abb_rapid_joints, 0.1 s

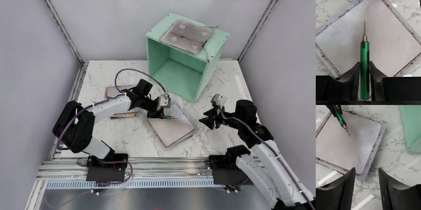R joints 14 31 26 -26 -37 -19, 182 -160 158, 51 76 -41, 83 -56 -1, 39. L joints -36 85 50 -22 45 47, 210 30 107, -9 -80 -59, -99 10 1, 16. Camera -162 50 838, 51 1 -86, 2 -100 0
T_ROB_R: MoveAbsJ [14.1,30.8,25.9,-26.1,-36.9,-19.4], vmax, fine, tool0;
T_ROB_R: g_MoveTo 38.6;
T_ROB_L: MoveAbsJ [-35.7,84.6,50.1,-22.2,44.6,46.6], vmax, fine, tool0;
T_ROB_L: g_MoveTo 15.7;

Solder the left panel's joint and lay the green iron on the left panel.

T_ROB_R: g_MoveTo 39.5;
T_ROB_L: MoveAbsJ [-35.6,84.7,50.0,-22.1,45.3,46.6], vmax, fine, tool0;
T_ROB_L: g_MoveTo 0.0;
